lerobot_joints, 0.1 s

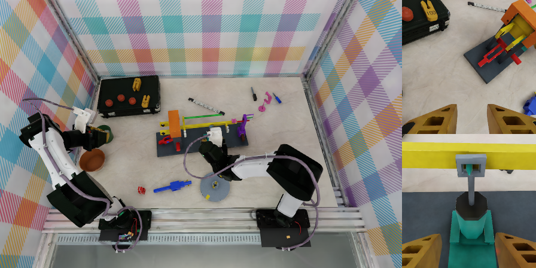R joints 56 97 40 18 40 28, 313 -37 80, 87 13 -48, 15 -99 0, 45. L joints 41 77 74 -81 50 63, 257 355 239, 54 -55 -64, -51 -82 27, 24. Camera -163 1 960, 50 1 -87, -1 -100 -1
{"right_j1.pos": 55.8, "right_j2.pos": 97.3, "right_j3.pos": 40.3, "right_j4.pos": 18.5, "right_j5.pos": 39.8, "right_j6.pos": 27.9, "right_grip.pos": 49, "left_j1.pos": 40.6, "left_j2.pos": 77.1, "left_j3.pos": 73.8, "left_j4.pos": -81.3, "left_j5.pos": 50.2, "left_j6.pos": 63.2, "left_grip.pos": 26}

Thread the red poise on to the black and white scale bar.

{"right_j1.pos": 56.2, "right_j2.pos": 96.5, "right_j3.pos": 39.5, "right_j4.pos": 17.8, "right_j5.pos": 41.4, "right_j6.pos": 28.6, "right_grip.pos": 50, "left_j1.pos": 40.6, "left_j2.pos": 77.1, "left_j3.pos": 73.8, "left_j4.pos": -81.3, "left_j5.pos": 50.2, "left_j6.pos": 63.2, "left_grip.pos": 26}
